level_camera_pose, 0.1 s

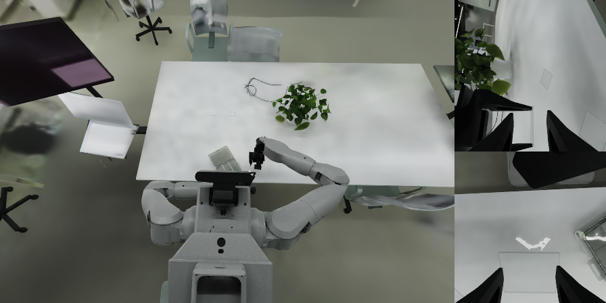R 180 1221 408, -10 94 -34, -99 -8 8, 47. L 169 1191 323, 79 33 51, -12 91 -40, 30. Camera 1339, -1 92 38, 100 1 0
R545805352490594466401492508047 L542798331579533551488591460030

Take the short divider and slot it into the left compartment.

R543804351490593464401492506044 L542799332579533552488591460032
